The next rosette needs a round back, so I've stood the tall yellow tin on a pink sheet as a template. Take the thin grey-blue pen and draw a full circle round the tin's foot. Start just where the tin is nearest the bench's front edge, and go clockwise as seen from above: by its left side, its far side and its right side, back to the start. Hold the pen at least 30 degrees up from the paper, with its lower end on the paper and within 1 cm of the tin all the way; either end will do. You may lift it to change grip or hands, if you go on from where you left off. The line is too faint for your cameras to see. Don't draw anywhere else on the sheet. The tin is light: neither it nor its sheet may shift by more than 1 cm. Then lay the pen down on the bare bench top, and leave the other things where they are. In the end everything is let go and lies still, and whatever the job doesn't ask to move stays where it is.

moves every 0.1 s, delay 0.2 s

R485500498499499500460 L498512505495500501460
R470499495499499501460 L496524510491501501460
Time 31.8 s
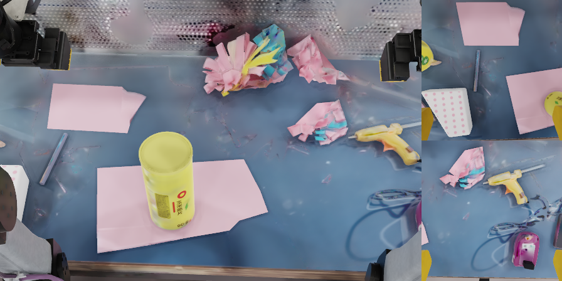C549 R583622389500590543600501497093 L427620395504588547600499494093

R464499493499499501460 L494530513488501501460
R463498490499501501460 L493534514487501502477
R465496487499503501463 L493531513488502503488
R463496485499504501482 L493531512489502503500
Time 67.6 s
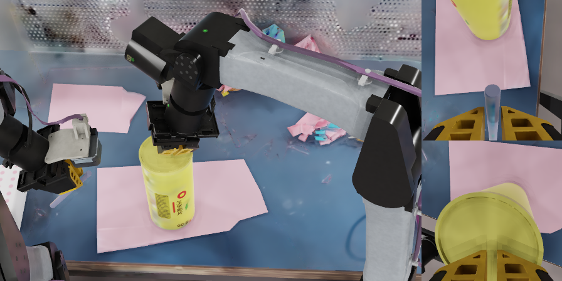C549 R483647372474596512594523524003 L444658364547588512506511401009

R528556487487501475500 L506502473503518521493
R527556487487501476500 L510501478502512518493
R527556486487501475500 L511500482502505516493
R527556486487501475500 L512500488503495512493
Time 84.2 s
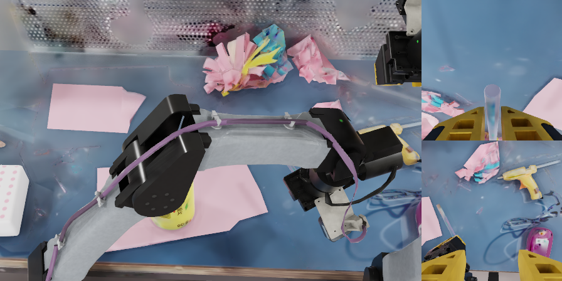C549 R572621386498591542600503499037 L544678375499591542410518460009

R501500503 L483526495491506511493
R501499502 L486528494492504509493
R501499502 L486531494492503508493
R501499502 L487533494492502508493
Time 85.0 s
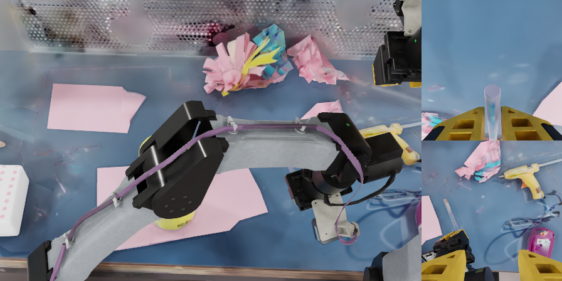C549 R572622387497591540600503500037 L544684377493591540406507468009

L491528496493502505493
L490525496493501505493
L489523495493501505493
L489522495493501505493
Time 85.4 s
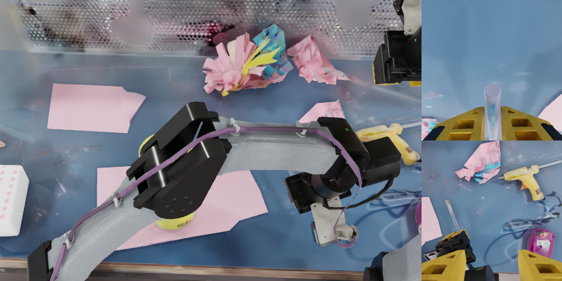C549 R572622388497591541600503500037 L544686377493591540405507468009

L489522495493501505493
L489521495493501505493
L490518496494501505493
L494512497495501503493
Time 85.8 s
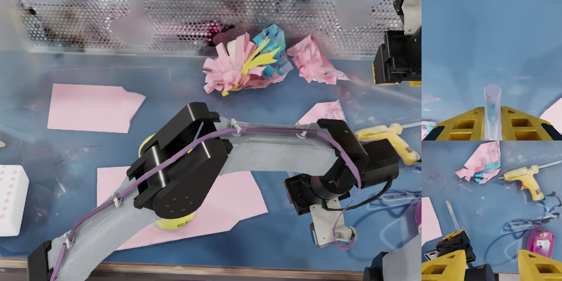C549 R572622388497591541600503500037 L543688377492592539405505468009

L497506498497501502493
L499501498
hold
hold
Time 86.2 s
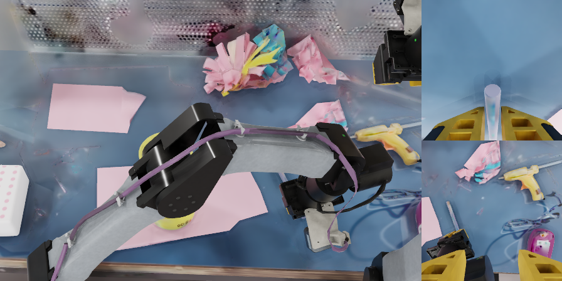C549 R572622388497591541600503500037 L541692376489593535405501469009

hold
L499499500500500500531
L499499500500500500531
L499499500500500500521
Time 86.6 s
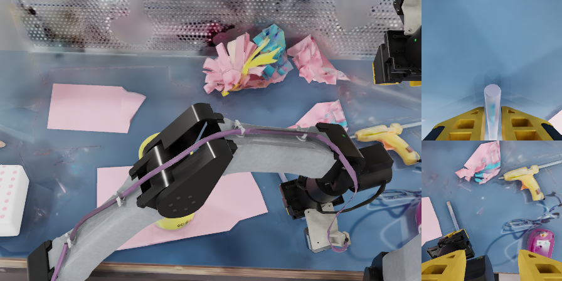C549 R572622388497591541600503500037 L541692376489593535405501469013

hold
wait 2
L499481500
L499464500
L499443500
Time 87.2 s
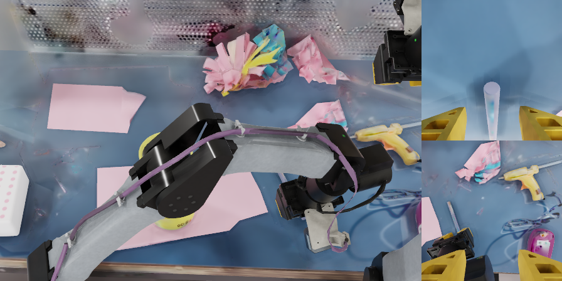C549 R572622388497591541600503500037 L541692376489593535405500469038

L501427501
L497425499
L492432497
L487458496499500504500
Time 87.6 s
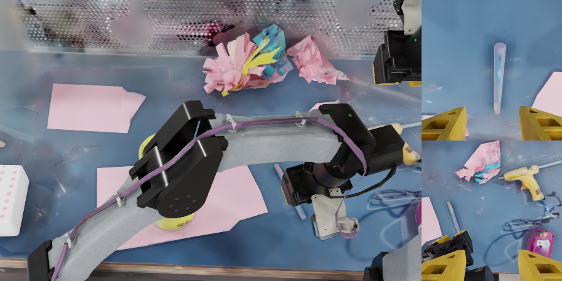C549 R572622388497591541600503500037 L544678377491593536405503469038

L485483495498500507500
L485503495498500509500
L491503498499500506500
L497499499
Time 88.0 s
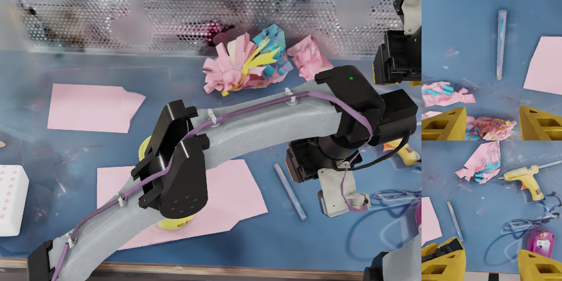C549 R572622388497591541600503500037 L543664377492593536405504469038

L499496499
L500496500
hold
hold
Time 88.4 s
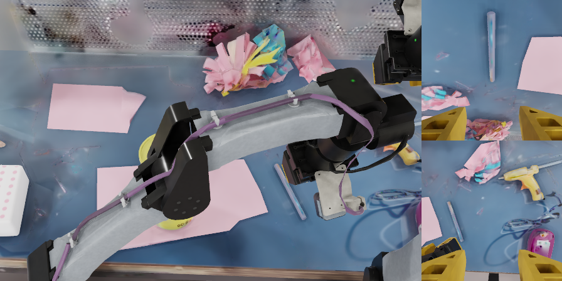C549 R572622388497591541600503500037 L541665376489593535405501469038

L499501499
L498501499
L498500499
L498500499
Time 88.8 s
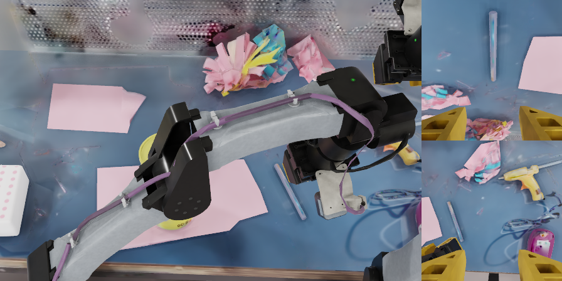C549 R572622388497591541600503500037 L542665376490593535405501469038

L498500499
L498500499
L498500499
L498500499
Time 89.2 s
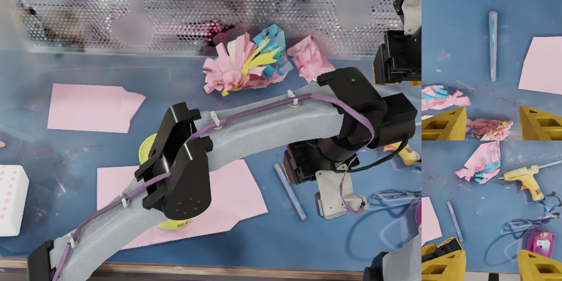C549 R572622388497591541600503500037 L542665376490593535405501469039

L498500499
L498500500
L498500500
L498499500
